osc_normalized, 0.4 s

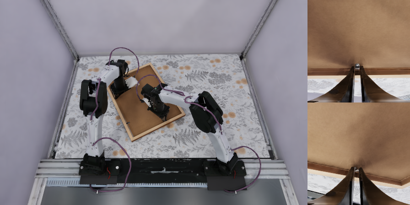R 265 -13 23, 1 0 -100, 77 -64 1, 8. L 408 265 21, -2 4 -100, -87 -49 0, 7. Camera -158 19 959, 49 2 -87, 1 -100 -2

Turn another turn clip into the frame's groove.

[0.000, 0.000, 0.000, 0.000, 0.000, 0.000, 1.00, 0.000, 0.000, 0.000, -0.006, -0.002, 0.006, 1.00]
